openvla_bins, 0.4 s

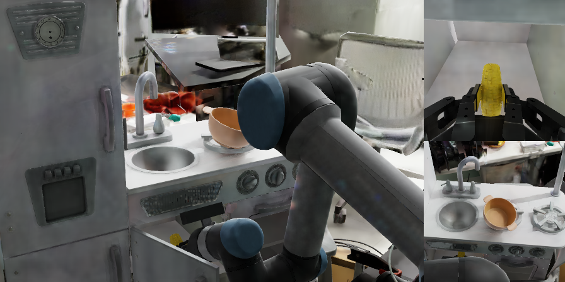R -65 245 1487, -44 22 87, 86 -19 48, 29. Camera 835, 0 -93 -36

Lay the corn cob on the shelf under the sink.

121 129 140 142 122 135 0
